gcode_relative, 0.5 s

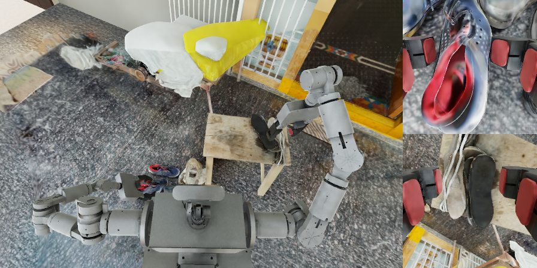R 442 -418 655, 11 2 -99, -23 97 0, 106. L 339 334 44, 21 -53 -82, -92 -39 1, 68. Camera -144 1 1586, 53 -1 -85, 1 -100 2

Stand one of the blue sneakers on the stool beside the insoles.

T1 G91 G1 X0.0 Y0.0 Z0.0 A0.0 B0.0 C0.0 S105.6
T2 G91 G1 X16.7 Y-16.5 Z111.9 A0.3 B0.2 C0.8 S56.4
